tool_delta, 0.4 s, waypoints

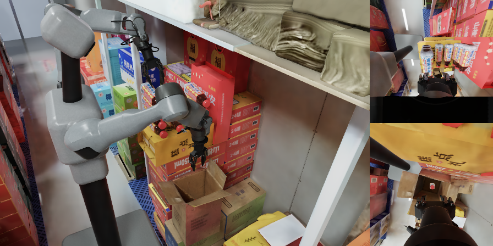R 64 951 1022, 0 100 0, 74 0 68, 62. L -135 572 1209, 29 93 -23, 86 -14 50, 63. Camera 1428, 0 55 83, 100 0 0

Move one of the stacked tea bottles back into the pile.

R500500500500500500500 L499467498507501498504
